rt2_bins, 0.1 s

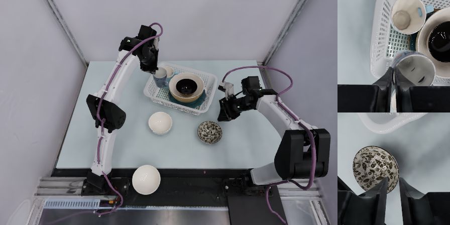R 292 -213 118, 26 56 -78, 62 -72 -31, 20. L 492 104 216, 54 -16 -83, -17 -98 8, 5. Camera -119 13 856, 51 2 -86, 1 -100 -2

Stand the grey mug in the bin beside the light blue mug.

0 127 129 122 128 128 128 163 128 129 117 127 129 127 255
